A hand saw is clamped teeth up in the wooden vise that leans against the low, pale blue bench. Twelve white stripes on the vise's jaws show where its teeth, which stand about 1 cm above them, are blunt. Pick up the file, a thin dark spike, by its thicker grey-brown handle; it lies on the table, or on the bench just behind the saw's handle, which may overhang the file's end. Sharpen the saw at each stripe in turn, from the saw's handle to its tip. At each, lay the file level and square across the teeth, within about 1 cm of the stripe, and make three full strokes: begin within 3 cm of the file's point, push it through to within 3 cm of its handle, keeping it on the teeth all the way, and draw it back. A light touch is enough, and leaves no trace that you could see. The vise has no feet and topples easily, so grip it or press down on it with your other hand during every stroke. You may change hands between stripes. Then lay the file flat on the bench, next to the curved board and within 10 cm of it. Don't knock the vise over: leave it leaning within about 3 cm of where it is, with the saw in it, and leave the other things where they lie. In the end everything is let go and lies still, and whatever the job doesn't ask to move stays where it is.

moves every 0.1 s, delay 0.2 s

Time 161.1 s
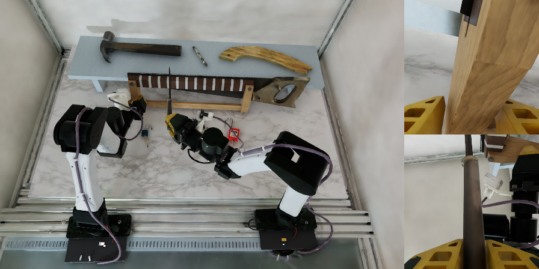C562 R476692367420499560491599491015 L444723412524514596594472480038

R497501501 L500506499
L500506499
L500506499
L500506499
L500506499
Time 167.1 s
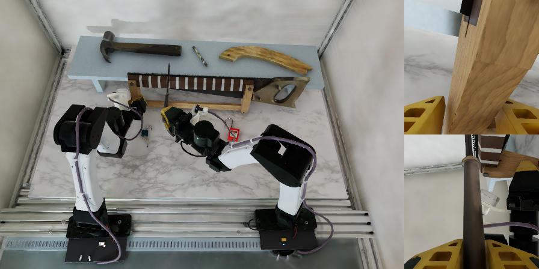C562 R471695377424500566491599489015 L444723412524514596594472480038

R500523544496506498490 L500506499
R501522542496506498490 L500506499
R502519512496501497490 L500506499
R504516483495497495490 L501506499
R505513464495494495490 L500506499
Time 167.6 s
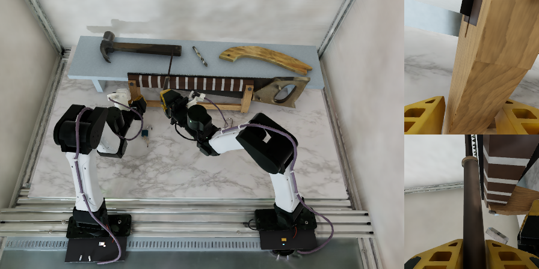C562 R469696395431497572487599492015 L444723412524514596594472480038

R508513453494492494490 L500506499
R508513448494491494490 L500506499
R509513447494491494490 L500506499
R512514448494491493490 L500506499
R515515448494491493490 L501506499
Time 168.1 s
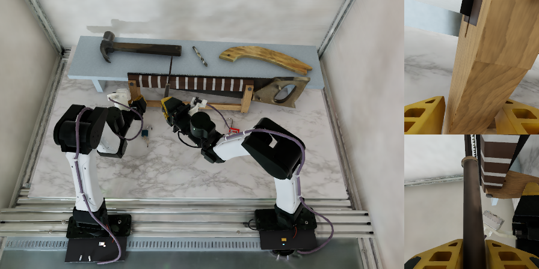C562 R471695384427499569489599490015 L444723412524514596594472480038

R517517450494492493490 L501506499
R511498465498494498490 L501506499
R505479481502496503490 L500506499
R496482493502498503490 L500506499
R490485497502499503490 L500506499
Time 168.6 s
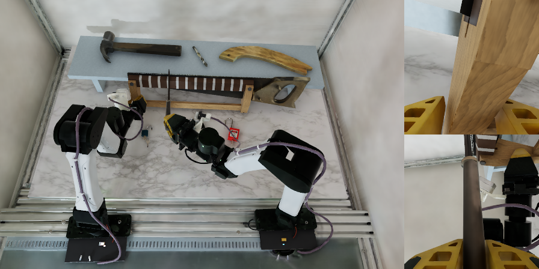C562 R474695368421502562493599488015 L444723412524514596594472480038

R486487497502499502490 L500506499
R485492498 L500506499
R488502499 L500506499
R490507500 L500506499
R491505500 L501506499
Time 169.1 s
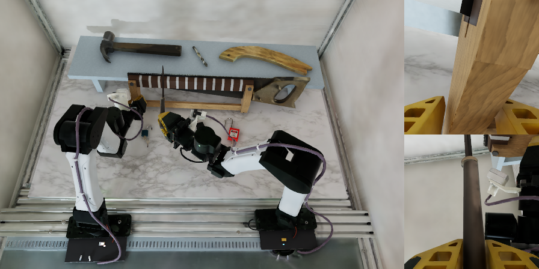C562 R470690367420498560490599490015 L444723412524514596594472480038

R491502500500500498490 L501506499497500499500
R491501500 L501506499
R492502499 L500506499
R495503499 L500506499
R498504498 L500506499
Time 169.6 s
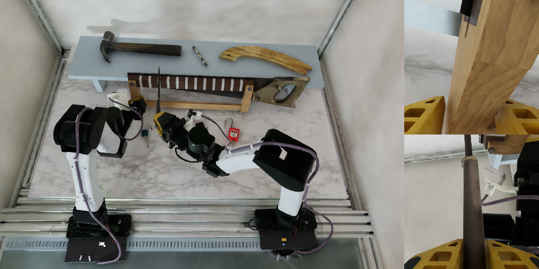C562 R466691368421500561491599489015 L444723412524514596594472480038

R499503498 L500506499
R499502498 L500506499
R499502498 L500506499
L500506499
L500506499
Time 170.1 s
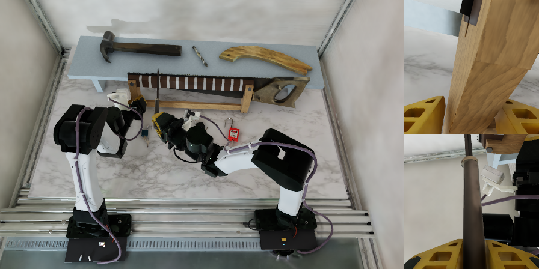C562 R465692368421500561492599488015 L444723412524514596594472480038

L500506499
L500506499
L500506499
L500506499
L500506499
L500506499
R504515499498501496490 L500506499
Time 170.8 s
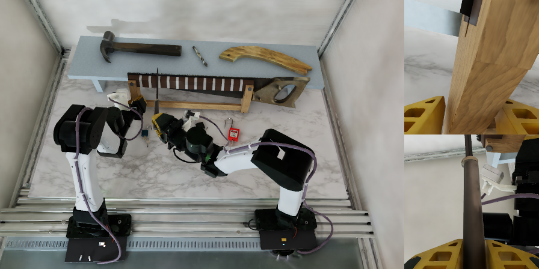C562 R465692367420500561492599489015 L444723412524514596594472480038

R508530498496501493490 L500506499
R509530498496501493490 L500506499
R509533497494500492490 L500506499
R508533497492501492490 L499506499
R504528511493503495490 L500506499
R501524526494505496490 L500506499
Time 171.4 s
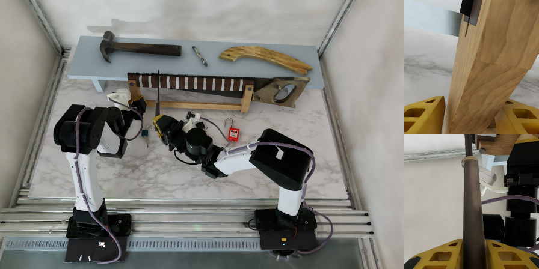C562 R466695367421503561495599489015 L444723412524514596594472480038

R498520535494507498490 L500506499
R498520543494508499490 L500506499
R499520547494508499490 L500506499
R499522548494508499490 L501506499497500499500
R500521549495508500490 L500506499
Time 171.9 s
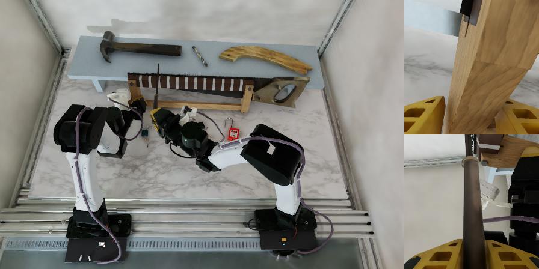C562 R463696376424501565494599491015 L444723412524514596594472480038

R502520549495508500490 L500506499
R503520547495508500490 L500506499
R505517518494503499490 L500506499
R506514489494499497490 L500506499
R506511469493496496490 L500506499
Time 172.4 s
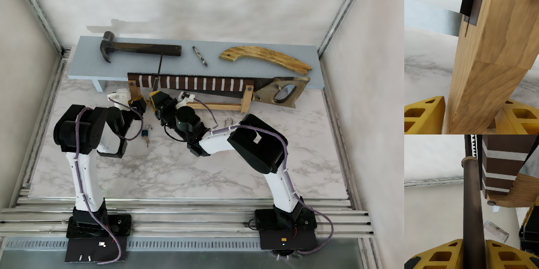C562 R461696394430497572489599494015 L444723412524514596594472480038

R510511458492494495490 L501506499497500499500
R510511452492493495490 L501506499
R512511451492492495490 L500506499
R514512452492492495490 L500506499497500499500
R516512453492493495490 L500506499
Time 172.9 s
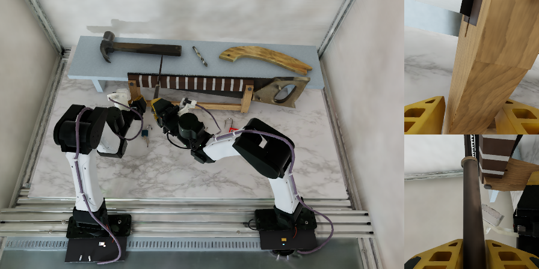C562 R462696383427500568492599492015 L444723412524514596594472480038

R517513454492493495490 L500506499497500499500
R510515483492497497490 L500506499
R503517512493502498490 L500506499497500499500
R498518531493505499490 L501506499497501499500
R495519542494507499490 L501506499497500499500
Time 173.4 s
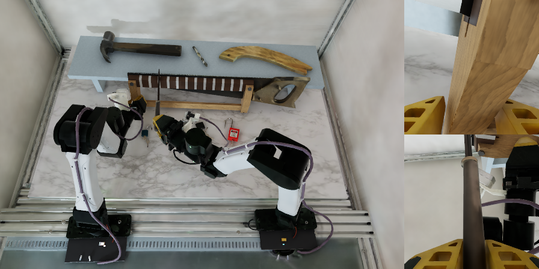C562 R465696368422503562496599491015 L444723412524514596594472480038

R497520547494507499490 L501506499497500499500
R497521547494507499490 L501506499
R499520548494507500490 L500506499497500499500
R501520548495507500490 L500506499
R502520546495507500490 L500506499497500499500
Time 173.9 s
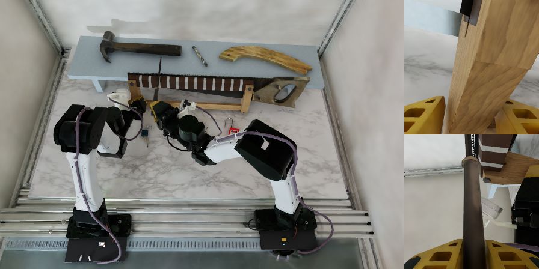C562 R462696384427500569493599492015 L444723412524514596594472480038

R504517517495502499490 L500506499497500499500
R505513487494498498490 L500506499
R505511468493495497490 L500506499497500499500
R508511457492493496490 L501506499497500499500
R509511451492492495490 L501506499497500499500
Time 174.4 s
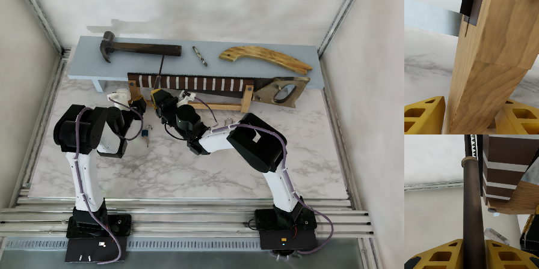C562 R462696394431497572489599494015 L444723412524514596594472480038

R511511450492492495490 L501506499497500499500
R514511452492492495490 L500506499
R516512453491492495490 L500506499
R517513454491492496490 L500506499
R510515482492497497490 L500506499497500499500
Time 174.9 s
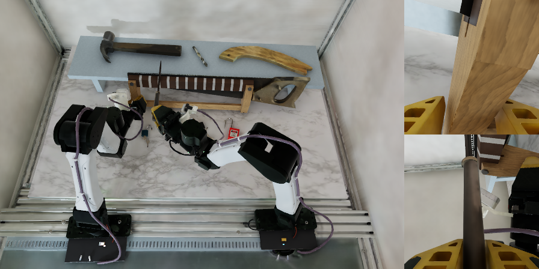C562 R464696376425501566495600492015 L444723412524514596594472480038

R502518510492501498490 L499506499
R497519530493505498490 L500506499
R494519541494506499490 L500506499497500499500
R496521546494507499490 L501506499
R498521547494507499490 L500506499497500499500
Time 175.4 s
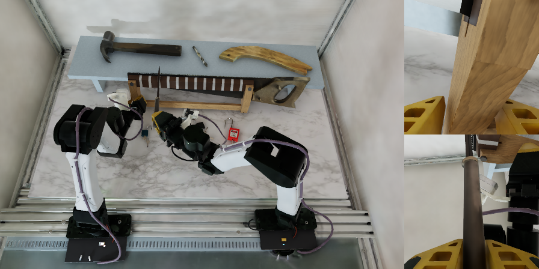C562 R464696373423502564495599491015 L444723412524514596594472480038

R499521548494507500490 L501506499497500499500
R500520548495507501490 L500506499497500499500
R501520546495507500490 L500506499497500499500
R503517516495502499490 L500506499497500499500
R505514487494498497490 L501506499497501499500
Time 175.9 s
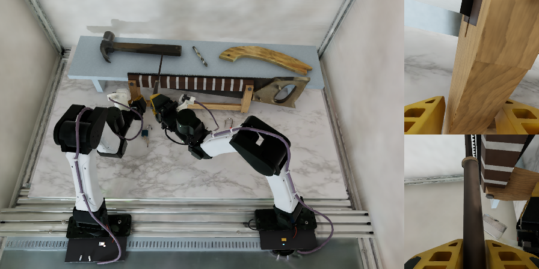C562 R461696392430498571490599494015 L444723412524514596594472480038

R506511468493495497490 L501506499497500499500
R509511457492493496490 L501506499497500499500
R509511451492492495490 L501506499497500499500
R511511451492492495490 L500506499497500499500
R514511452492492495490 L500506499497500499500
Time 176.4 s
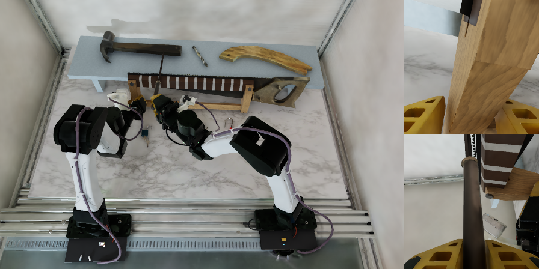C562 R462696387429498570491599493015 L444723412524514596594472480038

R516512453491492496490 L500506499497500499500
R518513454491492496490 L500506499497500499500
R512494469495494501490 L500506499497500499500
R506476483499496506490 L501506499497500499500
R495479495499498506490 L501506499497500499500
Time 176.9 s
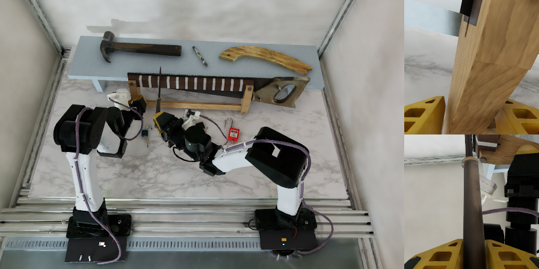C562 R466696370422502563496600491015 L444723412524514596594472480038

R489481497499499505490 L501506499497500499500
R484483498499499505490 L500506499497500499500
R484487500499500504490 L500506499497500499500
R488497502498500502490 L500506499497500499500
R491505503497501501490 L500506499
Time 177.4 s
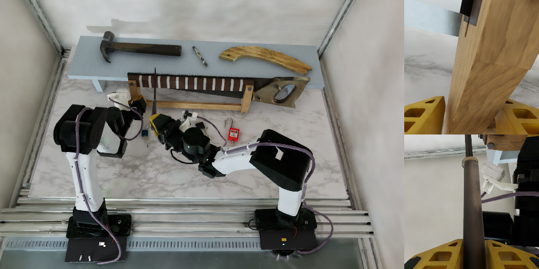C562 R463691367421500561493599491015 L444723412524514596594472480038

R491505503497501500490 L500506499497500499500
R491502502497501501490 L500506499497500499500
R490499502497500502490 L501506499497500499500
R492499502498500502490 L501506499497500499500
R495500501 L501506499497500499500
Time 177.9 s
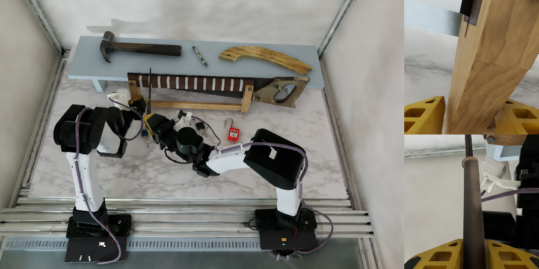C562 R459692367421501561494599491015 L444723412524514596594472480038

R498500501 L500506499
R499498501 L500506499497500499500
R499498501 L500506499497500499500
R499498501 L500506499497500499500
R499498501 L500506499
L500506499497500499500
